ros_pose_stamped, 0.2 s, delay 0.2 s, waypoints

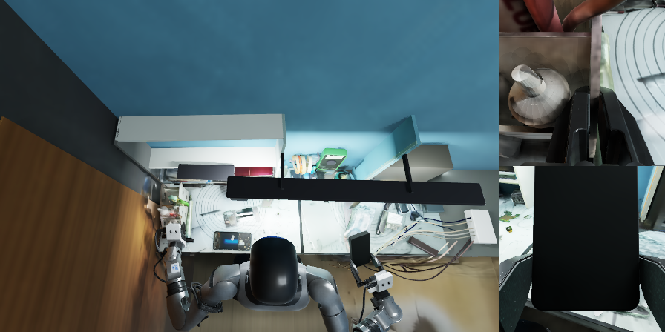R 61 -322 152, 92 32 -24, 32 -95 -4, 71. L 184 346 63, 83 2 -56, 2 -100 0, 5. Camera 54 54 1105, 35 2 -94, 2 -100 -2
right_pose: {position: {x: 0.0609, y: -0.3221, z: 0.1517}, orientation: {x: -0.779, y: -0.118, z: -0.605, w: 0.114}}
right_gripper: {position: 0.0706}
left_pose: {position: {x: 0.1837, y: 0.3460, z: 0.0631}, orientation: {x: -0.884, y: -0.010, z: -0.467, w: 0.006}}
left_gripper: {position: 0.0050}

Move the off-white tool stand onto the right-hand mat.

right_pose: {position: {x: 0.0611, y: -0.3224, z: 0.1519}, orientation: {x: -0.781, y: -0.117, z: -0.602, w: 0.114}}
right_gripper: {position: 0.0551}
left_pose: {position: {x: 0.1830, y: 0.3402, z: 0.0943}, orientation: {x: -0.877, y: 0.001, z: -0.480, w: 0.001}}
left_gripper: {position: 0.0000}
